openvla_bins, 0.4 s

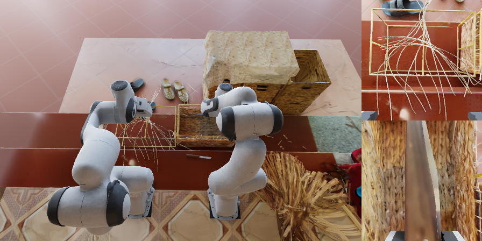R 241 -45 1308, 0 48 88, 5 -88 48, 29. L -246 -16 1071, 2 46 89, 100 -1 -2, 78. Camera 1385, -1 -47 -88

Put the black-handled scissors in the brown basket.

91 131 129 128 126 125 0 128 128 128 128 128 128 254
